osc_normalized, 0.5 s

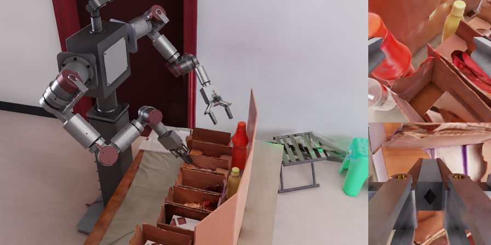R 436 -115 182, 50 24 -83, 86 -5 50, 0. L 549 94 302, 60 -47 -65, -61 -79 1, 82. Camera 903 -1478 1393, -28 78 -56, 94 34 0

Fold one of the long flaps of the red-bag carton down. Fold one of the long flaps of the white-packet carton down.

[0.159, -0.203, 0.307, 0.273, 0.205, 0.093, 1.00, 0.000, 0.000, 0.000, 0.000, 0.000, 0.000, -0.99]
